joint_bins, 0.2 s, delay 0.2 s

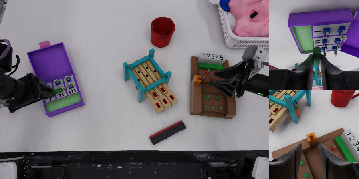R joints -22 78 32 -10 -72 -54, 289 -255 113, 50 83 -25, 85 -52 -1, 33. L joints 4 74 46 -52 9 -108, 250 268 86, 16 -14 -98, 92 37 10, 12. Camera -3 6 699, 40 -1 -92, -1 -100 1

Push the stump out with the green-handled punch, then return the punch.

128 128 128 128 128 128 93 128 128 129 127 128 129 0
